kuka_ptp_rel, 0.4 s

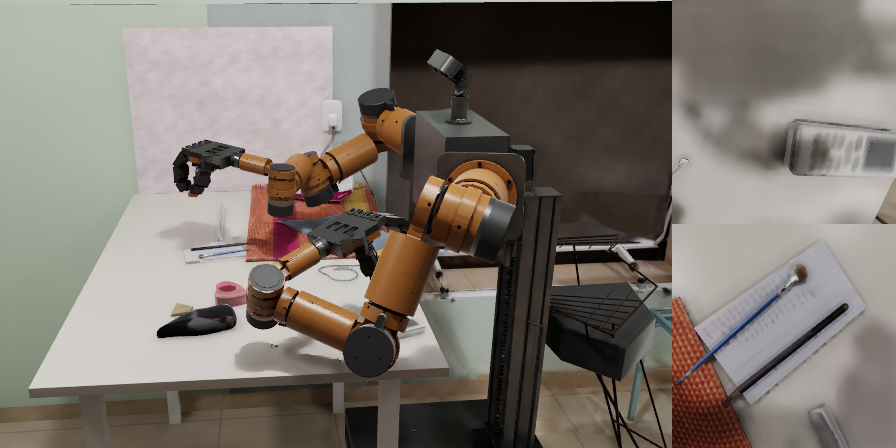R joints 165 -95 18 47 -26 -105 -89, 655 -256 199, 31 7 -95, -37 93 -5, 51, tips -96 -74 149, -104 -125 152, -80 -144 151, -38 -90 41, -19 -109 34. L joints -108 -71 -92 91 -138 -115 -120, 156 299 162, -46 7 -88, -34 -94 10, 132, tips -93 54 163, -166 194 133, -142 216 129, -37 91 42, -19 109 34. Camera 435 1773 820, -10 -93 -34, -99 11 0

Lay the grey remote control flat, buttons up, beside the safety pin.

R: GRIP(50.1)
L: PTP_REL {A1 1.26, A2 -0.73, A3 -1.50, A4 1.76, A5 -0.28, A6 -2.96, A7 -2.02}
L: GRIP(131.4)
